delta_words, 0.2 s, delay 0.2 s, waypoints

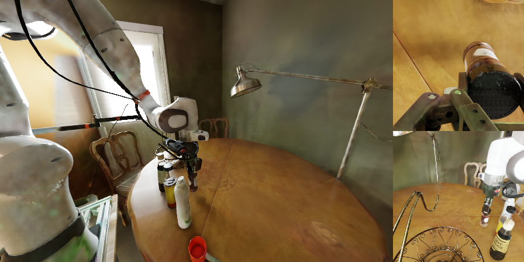R -43 335 465, -1 100 -1, -60 1 80, 49. Camera 466, -2 27 96, 100 6 0

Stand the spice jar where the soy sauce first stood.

R left 4 down 20 tipaway 1 cw 1 tipright 1 close 40
